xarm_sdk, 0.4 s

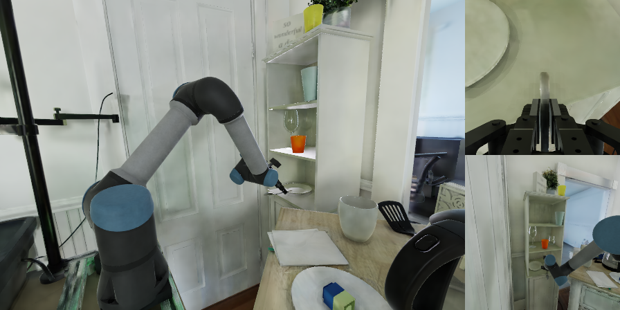R 710 196 62, 58 -31 -75, -47 -89 0, 8. Camera 7 -458 434, 51 84 -18, 85 -53 -4
arm.set_servo_cartesian([710.0, 196.1, 61.6, -179.9, -41.1, -27.8])
arm.set_gripper_position(80)

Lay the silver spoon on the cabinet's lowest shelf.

arm.set_servo_cartesian([735.6, 180.6, 58.7, -179.9, -42.1, -27.8])
arm.set_gripper_position(1)
